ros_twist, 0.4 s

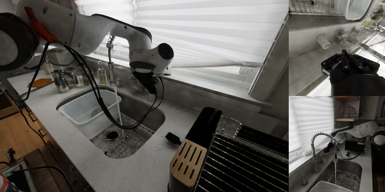R 775 -21 150, 42 62 -66, -14 76 63, 0. Camera 207 -498 479, 64 57 -52, 66 -76 -2

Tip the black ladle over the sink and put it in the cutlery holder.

twist: {linear: {x: -0.087, y: -0.076, z: 0.025}, angular: {x: -0.20, y: 0.21, z: -0.21}}
gripper: {position: 0.051}
